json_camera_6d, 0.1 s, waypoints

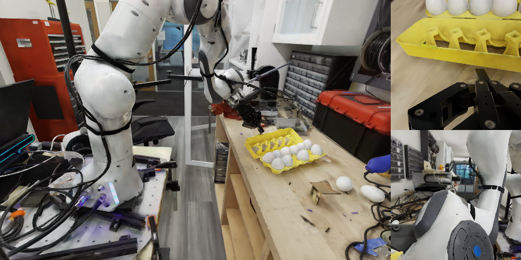R 319 3 916, 61 79 -6, -73 52 -44, 0. Camera 467, 2 -90 -44
{"arm": {"position": [0.319, 0.003, 0.916], "rotation": [0.320, -0.314, -0.894, -0.727, 0.524, -0.444], "gripper": 0.000}}

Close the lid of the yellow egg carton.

{"arm": {"position": [0.318, 0.030, 0.922], "rotation": [0.329, -0.350, -0.877, -0.721, 0.507, -0.473], "gripper": 0.000}}
